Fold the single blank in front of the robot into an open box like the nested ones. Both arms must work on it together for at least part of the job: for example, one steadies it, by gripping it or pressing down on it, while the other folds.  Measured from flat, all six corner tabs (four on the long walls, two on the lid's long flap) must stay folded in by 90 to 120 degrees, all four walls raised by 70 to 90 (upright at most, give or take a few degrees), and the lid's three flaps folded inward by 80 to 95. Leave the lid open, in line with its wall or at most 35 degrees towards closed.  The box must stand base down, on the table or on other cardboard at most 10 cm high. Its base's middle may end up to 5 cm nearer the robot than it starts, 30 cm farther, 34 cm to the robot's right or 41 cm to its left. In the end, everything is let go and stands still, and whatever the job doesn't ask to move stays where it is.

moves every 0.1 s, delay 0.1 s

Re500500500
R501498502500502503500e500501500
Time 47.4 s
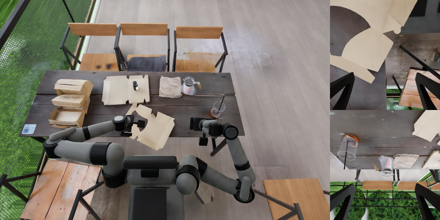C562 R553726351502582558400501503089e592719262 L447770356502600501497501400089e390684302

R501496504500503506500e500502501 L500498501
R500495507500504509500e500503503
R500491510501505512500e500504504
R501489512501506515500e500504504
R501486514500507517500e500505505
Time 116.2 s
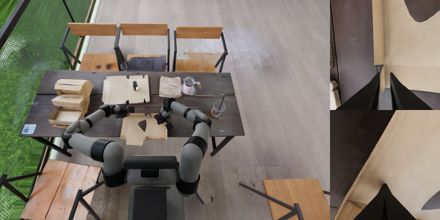C562 R497803383484599495417484447000e551710338 L436795395533593517499518402009e397699317

R502504497 L498506500508498500500
R503505496 L498505498
R503505496 L498504497
R502504496 L499504498
R502504496 L499504498500500501534
R502504496 L499504498500500501534
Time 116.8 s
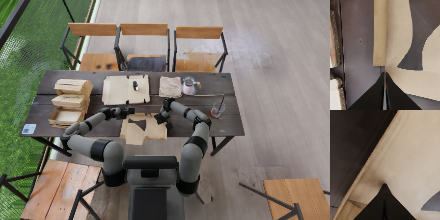C562 R497803383484599495417484447000e551710338 L436796396533591526501527404006e396699315

R502504496 L498504498500500501525
R502504496 L499502499500500501505
R502504496
R502504496
R502504496
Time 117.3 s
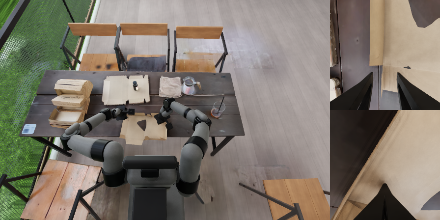C562 R497803383484599495416484447000e551710338 L436797395532591526501527404034e396699315

R502504496 L500497500
R502505496 L500494500
R502504496 L500480500
R502504496 L501467500
R502505496 L499467501503507500526
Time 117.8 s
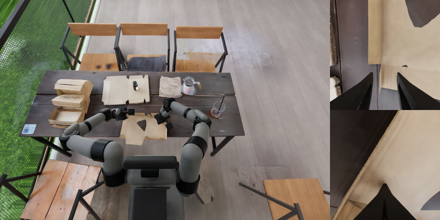C562 R497803383484599495416484447000e551710338 L436794395532591525501526404034e395698314

R502504496 L499476498504515501526
R502504496 L497489489504519502515
R502504496 L497497483504519502500
R502504496 L496499481505518502500
R502504496 L496498481505518502500
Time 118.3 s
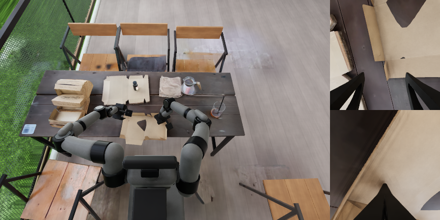C562 R497803383484599495416484447000e551710338 L435785391536590524475534409059e393691310

R502505496 L496498481505518502500
R502504496 L498498481505518502500
R502504496 L498498481505518502500
R502504496 L499498480505519501500
R502504496 L498498481505519501500
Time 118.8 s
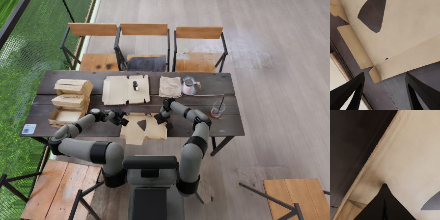C562 R497803383484599495416484447000e551710338 L434785381540590519446540426059e391689306

R502504496 L497498481505518502500
R502504496 L497498481505518502500
R502504496 L498498481504518502500
R502504496 L499497482505519501500
R502505496 L499497481505519501500
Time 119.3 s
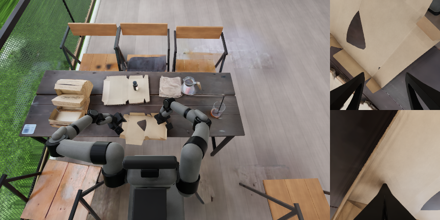C562 R497803383484599495416484447000e551710338 L432785372543590513424543452059e390687304

R502504496 L497498481505518502500
R502504496 L498498481505518502500
R502504496 L499505486505519501500
R502504496 L500512491504517501500
R502504496 L501510496502511501500
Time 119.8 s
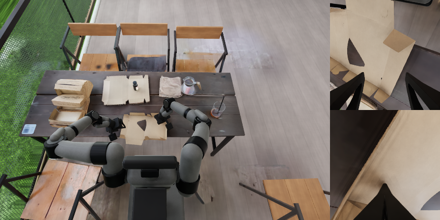C562 R497803383484599495416484447000e551710338 L430786364543590508411543484059e390686303

R502505496 L504509499501507500500e499512503
R502504496 L502507503502506500500e499511502
R502504496 L502509500502506500500
R502504496 L503509497501505500500
R502504496 L503506499501504500500
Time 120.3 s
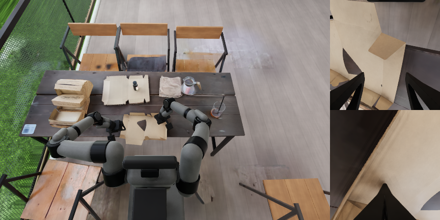C562 R497803383484599495416484447000e551710338 L430791363542590505409542497059e389690304

R502504496 L502505501501504500500
R502504496 L501505502501503500500
R502504496 L501504502501503500500
R502504496 L501503502501503500500
R502504496 L502501503
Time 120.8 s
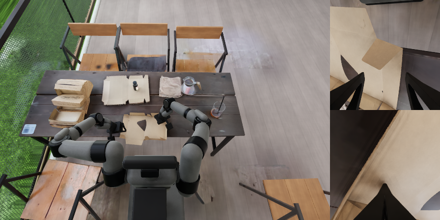C562 R497803383484599495416484447000e551710338 L431794362542591504409542503059e390693305

R502504496 L502499503
R502504496 L501498502
R502504496 L500499502
R502504496 L500498503
R502504496 L500498503
R502504496 L500499502
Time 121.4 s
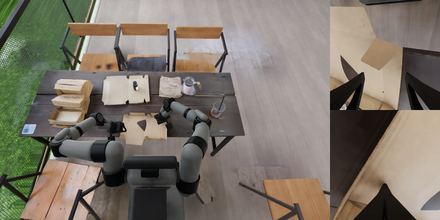C562 R497803383484599495416484447000e551710338 L431794363542591504409542504059e390693306

R502504496
R502505496
R502505496 L502506502
R502505496 L503511504
R502505496 L505511502
R502505496 L506508501
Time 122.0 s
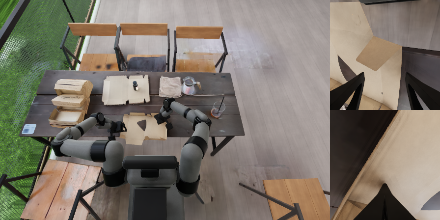C562 R497803383484599495416484447000e551710338 L431796363542591503409542504059e391695307

R502505496 L507504501
R502505496 L508502501
R502505496 L507497501
R502505496 L507492500
R502505496 L507489500
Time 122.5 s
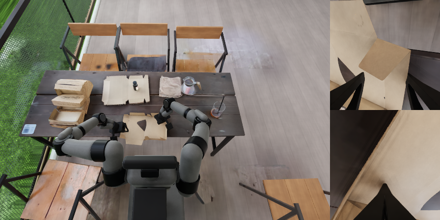C562 R497803383484599495416484447000e551710338 L434797364542591503409542504059e391696308

R502505496 L509487500
R502505496 L511488500
R502505496 L511490498
R502505496 L511492497
R502505496 L510493497
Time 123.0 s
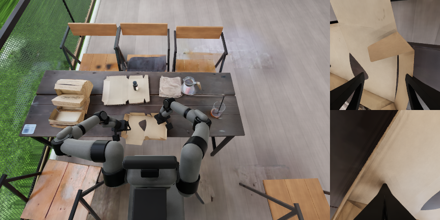C562 R497803383484599495416484447000e551710338 L439792365543590504410543504060e391694308

R502505496 L503499498499500506476
R502505496 L497504498500500513476
R502505496 L496505498500500516475
R502505496 L499504499500500515490
R503505496 L498504500501500515483
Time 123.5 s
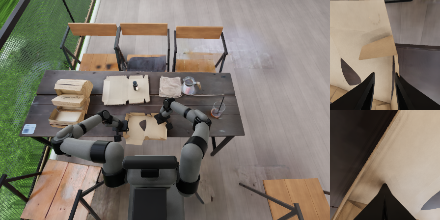C562 R497803383484599495416484447000e551710338 L437793364525597503403525504026e392692308

R502505496 L498505499501500515489
R502505496 L498505499500499515482
R502505496 L498505499500499515489
R502505496 L500502499501500509500
R503505496 L500502498
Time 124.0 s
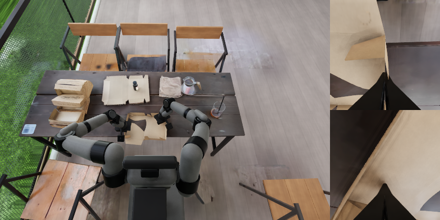C562 R496803383484599495417484447000e551710338 L436795365500600505400500504000e394692311

R503505496 L500501498500500500535
R503505496 L500501498499499500535
R503505496 L499501498499500500525
R503505496 L499501498500500500506
R503505496 L499501498
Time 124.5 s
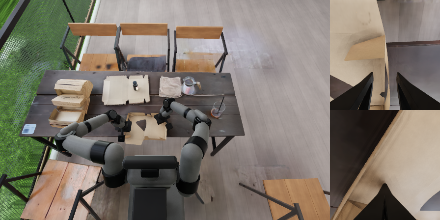C562 R496803383484599495417484447000e551710338 L436795365499600505400499504034e394691311

R503505496
R503505496
R503505496 L500497500
R503505496 L500494500
R503505496 L500480500
R503505496 L500467500
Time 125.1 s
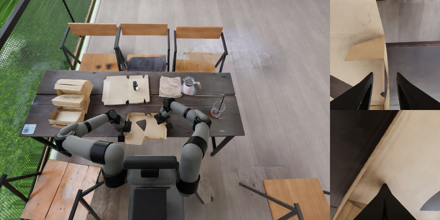C562 R496803383484599495417484447000e551710338 L436794364499600505400499504034e394690311

R503505496 L499475502
R503505496 L498489501500492498516
R503505496 L501496498498485494516
R503505496 L504498493498483493509
R503505496 L507499490498483494500
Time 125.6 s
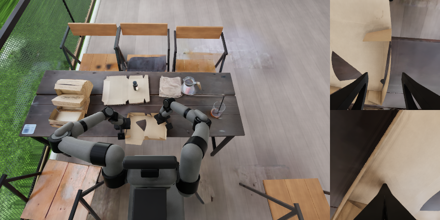C562 R496803383484599495417484447000e551710338 L437785365504600505401505491049e393685307

R503505496 L510500486497483493500
R503505496 L510500486497482493500
R503505496 L509499486498482493500
R503505496 L511499485498483493500
R503505496 L511500486498482492500
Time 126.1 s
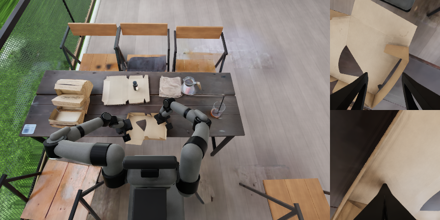C562 R496803383484599495417484447000e551710338 L442785359515599505409516461049e390683302

R503505496 L511499487498482492500
R503505496 L511499486498483492500
R503505496 L511499486498483492500
R503505496 L511499487497482492500
R503505496 L511499487497482493500
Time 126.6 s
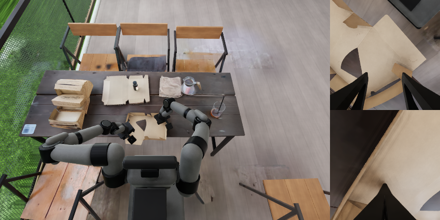C562 R496803383484599495417484447000e551710338 L448784353527596509429526434049e389681296

R503505496 L512499487498483493500
R503505496 L512499486498483492500
R503505496 L511499487498482492500
R503505496 L511499487498482492500
R503505496 L512500487498483492500
